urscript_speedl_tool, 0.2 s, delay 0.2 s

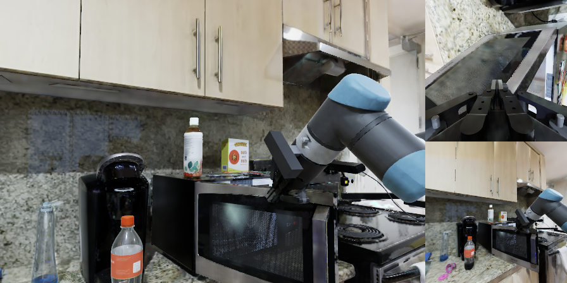R 139 89 594, -31 64 70, -26 -77 59, 1. Camera 365, 0 -5 100, 100 0 0

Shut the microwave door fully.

speedl(in_tool([-0.177, 0.087, 0.107, 0.00, 0.19, -0.15]), a=5)
rq_move(255)
